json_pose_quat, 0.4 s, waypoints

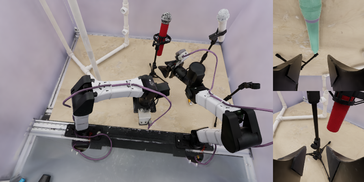R 356 -101 206, 71 70 -8, 70 -71 -4, 46. L 177 -4 111, 7 4 -100, -17 98 3, 56. Camera -161 10 869, 46 3 -89, 9 -100 2
{"right": {"position": [0.356, -0.101, 0.206], "rotation": [0.271, -0.685, -0.268, -0.621], "gripper": 0.046}, "left": {"position": [0.177, -0.004, 0.111], "rotation": [0.036, -0.086, 0.995, 0.019], "gripper": 0.056}}

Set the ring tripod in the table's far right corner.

{"right": {"position": [0.359, -0.096, 0.230], "rotation": [0.277, -0.657, -0.274, -0.645]}, "left": {"position": [0.177, -0.002, 0.127], "rotation": [0.044, -0.082, 0.996, 0.012]}}
